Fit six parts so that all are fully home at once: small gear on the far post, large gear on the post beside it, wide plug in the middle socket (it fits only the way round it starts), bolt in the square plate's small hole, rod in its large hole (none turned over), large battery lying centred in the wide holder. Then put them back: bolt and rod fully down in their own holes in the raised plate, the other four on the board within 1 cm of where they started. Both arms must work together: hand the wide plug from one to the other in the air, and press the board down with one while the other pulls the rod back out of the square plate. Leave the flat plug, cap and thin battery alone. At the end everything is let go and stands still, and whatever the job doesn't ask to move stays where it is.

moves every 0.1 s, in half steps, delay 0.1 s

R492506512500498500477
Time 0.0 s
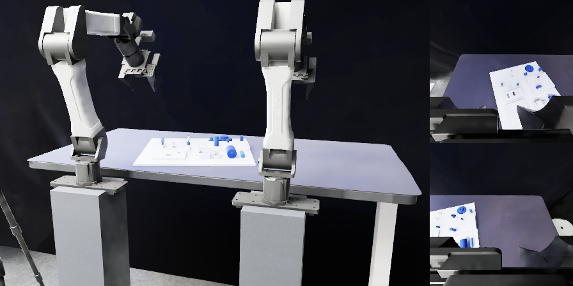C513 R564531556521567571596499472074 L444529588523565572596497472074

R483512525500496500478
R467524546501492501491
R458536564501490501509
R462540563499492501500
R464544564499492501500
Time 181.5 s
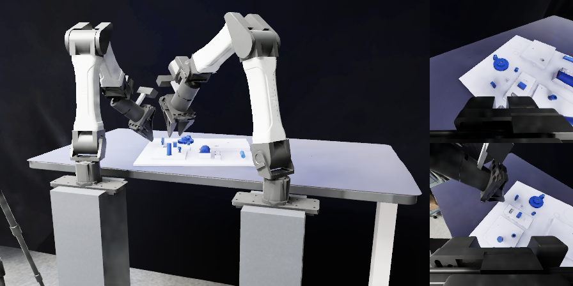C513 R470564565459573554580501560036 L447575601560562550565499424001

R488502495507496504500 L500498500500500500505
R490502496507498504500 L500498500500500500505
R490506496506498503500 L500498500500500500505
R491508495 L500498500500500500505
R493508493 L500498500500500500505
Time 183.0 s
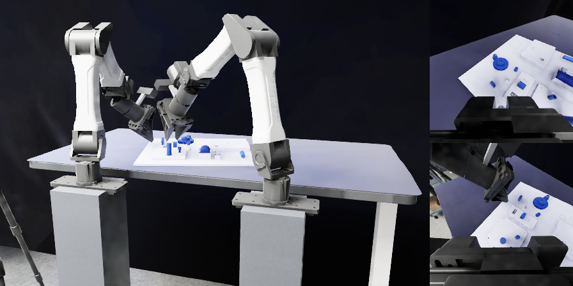C513 R468566564456571555579501561036 L447576600560562550565499424001

R501496501 L500496503501500499505
R501496501 L500496503503500500505
R500496500 L500496503503500500505
R500496500 L500496503503500500505
R500496500 L500496503503500500505
L500496503501500499505
R500496500 L500498503501500499505
L500498503500500500505
L501498501500500500505
L500498500500500500505
L500498500500500500505
L501498501500500500505
R496508504 L501508501500500500505
R493516510 L501516501500500500505
R490524518 L501526501500500500505
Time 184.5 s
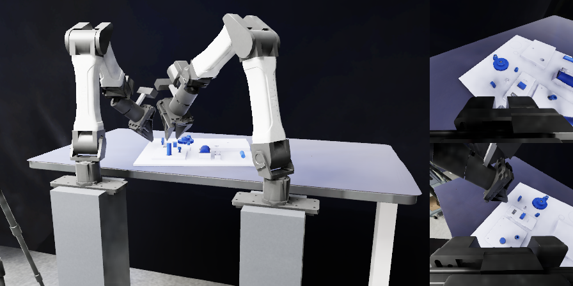C513 R468566564456571556579501561036 L447575601560562551565500424001

R486532522 L501538499500500500505
R484540523 L500546494497500500505
R484544523 L498552487493500502505
R486536522 L498550485492500500505
R487530521 L496548483493500502505
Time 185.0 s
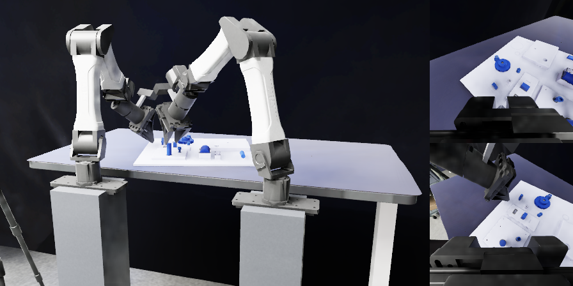C513 R467570566457571555579501561036 L447577603560560553565502424001

R488524519 L496548480493500502505
R490524518 L495550476492500500505
R492526515 L493548478492500500505
R495526512 L495548479493500502505
R496526510 L496546478493500502505
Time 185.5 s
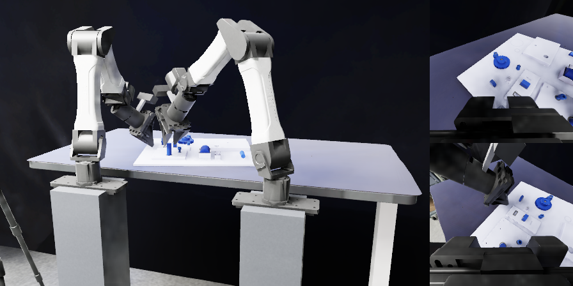C513 R466571567456570556579501561036 L447581601560560553565501424001

R498526509 L497542479493500502505
R496526507 L493540481493500502505
R497522506 L493540481492500503505
R497510503 L493540481492500503505
R497496506 L493540481489500503505
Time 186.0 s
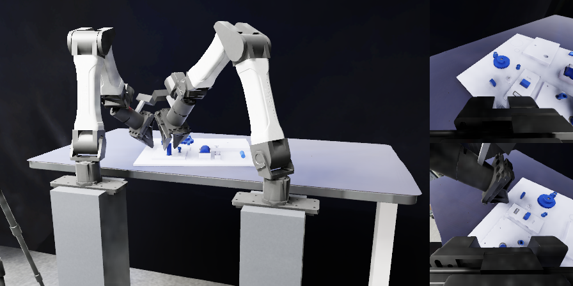C513 R465575567457572555579501561036 L447581601561559553565502424001

R496490504 L493540481489500503505
R497492506 L495540479489500503505
R497494503 L495540479489500503505
L493540481489500503505
L493540481489500503505
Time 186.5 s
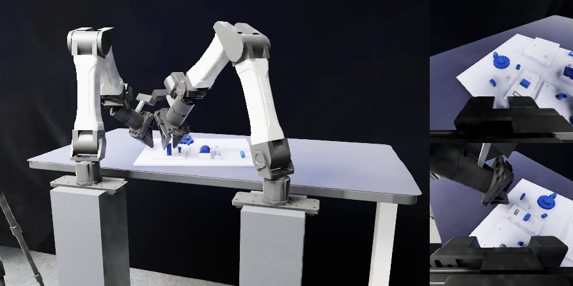C513 R465574568456571556579501561036 L447581601561558553565502424001

L495540479489500503505
L495540479490500505505
R500500500500500500477 L493544478490500505505
R500498500500500500477 L492548474489500503505
R501498499500500500476 L493552472488500505505
R500500500500500500486 L493554469488500505505
